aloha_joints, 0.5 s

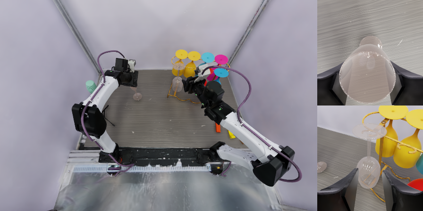R joints 31 61 52 7 10 0, 342 -129 336, 93 37 -4, 37 -93 0, 39. L joints -12 100 89 -39 1 0, 438 207 193, 62 -15 -77, -22 -98 1, 52. Camera -112 13 855, 49 2 -87, 0 -100 -3
[-0.218, 1.739, 1.562, -0.680, 0.014, -0.002, 0.60, 0.548, 1.063, 0.912, 0.115, 0.183, 0.004, 0.45]

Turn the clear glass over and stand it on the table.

[-0.227, 1.732, 1.529, -0.672, -0.010, -0.001, 0.13, 0.548, 1.062, 0.915, 0.118, 0.184, 0.006, 0.44]
